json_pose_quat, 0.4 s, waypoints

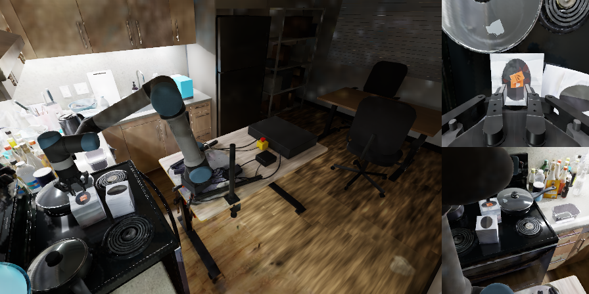R 565 -151 185, 0 0 -100, -99 14 0, 30. Camera 568 789 885, -58 -58 -56, -71 71 0
{"arm": {"position": [0.565, -0.151, 0.185], "rotation": [0.000, 0.656, -0.755, 0.002], "gripper": 0.030}}

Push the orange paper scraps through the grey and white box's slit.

{"arm": {"position": [0.563, -0.152, 0.157], "gripper": 0.018}}
